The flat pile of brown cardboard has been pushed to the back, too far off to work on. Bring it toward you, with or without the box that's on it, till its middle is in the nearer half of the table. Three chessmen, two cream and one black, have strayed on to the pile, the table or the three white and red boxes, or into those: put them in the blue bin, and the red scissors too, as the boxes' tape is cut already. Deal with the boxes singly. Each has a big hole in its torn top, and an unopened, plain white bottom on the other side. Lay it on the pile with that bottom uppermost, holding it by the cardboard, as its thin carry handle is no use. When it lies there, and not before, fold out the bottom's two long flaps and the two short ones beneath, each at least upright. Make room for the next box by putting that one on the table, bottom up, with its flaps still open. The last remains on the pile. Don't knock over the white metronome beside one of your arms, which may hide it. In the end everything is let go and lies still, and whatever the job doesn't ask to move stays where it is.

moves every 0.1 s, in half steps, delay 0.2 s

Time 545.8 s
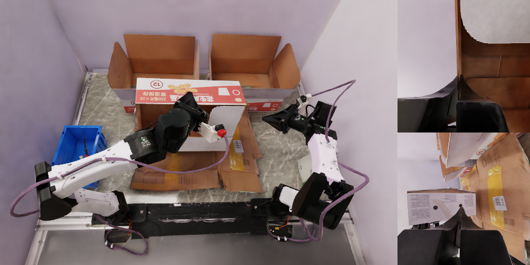C560 R570680371429534562534593488000 L503639360548517586489599487003

L542516519509510484498
L533508514509508482498
L522496509510504480498
L516496509510502480498
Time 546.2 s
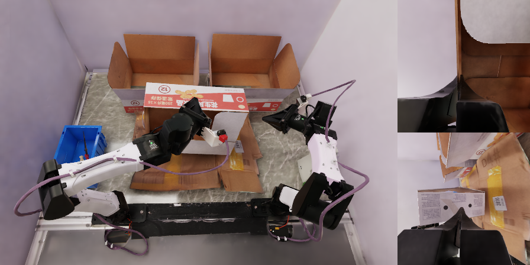C560 R570680371429534562534593488000 L508648362553517583489598487003

L512500508509500482498
L512496508506500485498
L510500507505500489498
L511502505503500490498
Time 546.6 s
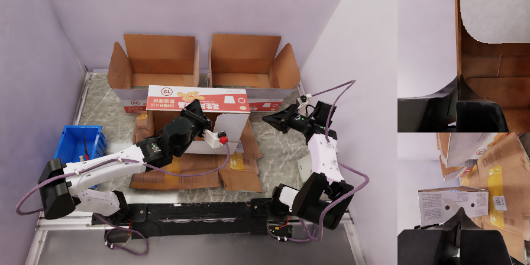C560 R570680371429534562534593488000 L509651362554513583493599489003

L511508505503500490498
L511512505502500492498
L511516505502500492498
L513520506
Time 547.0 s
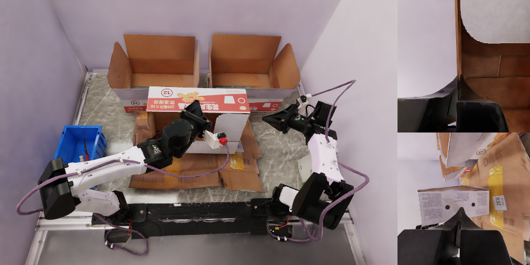C560 R570680371429534562534593488000 L509652362555510583495599491003

L513518506
L513516506
L513514506
L513514506
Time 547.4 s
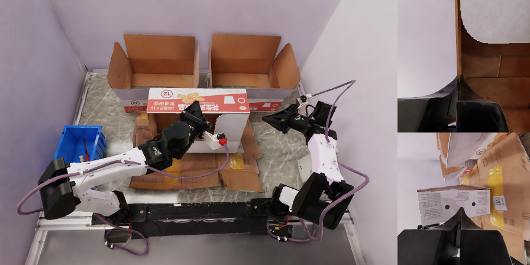C560 R570680371429534562534593488000 L509653362555508583498600492003

L513512506
L511512505
L509512505
L505512504
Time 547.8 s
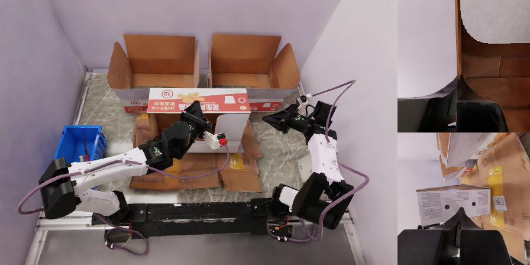C560 R570680371429534562534593488000 L509653363555507583498600493003

L504510501
L502508501
L502508501
L502508501
